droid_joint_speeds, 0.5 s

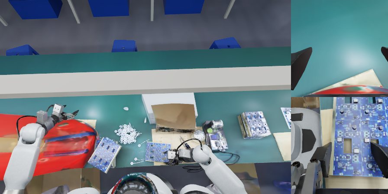R joints -96 26 37 131 11 -23 -59, 224 -148 13, 5 61 -79, 100 -9 0, 58. L joints 95 -10 -66 -100 -66 35 25, 528 447 195, 73 -32 -60, -39 -92 1, 98. Camera 76 -39 1175, 47 0 -88, -3 -100 -2

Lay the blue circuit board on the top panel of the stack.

[0.65, -0.23, -0.27, 0.05, 0.22, -0.06, -0.33, 0.54, 0.00, 0.00, 0.00, 0.00, 0.00, 0.00, 0.00, 0.00]
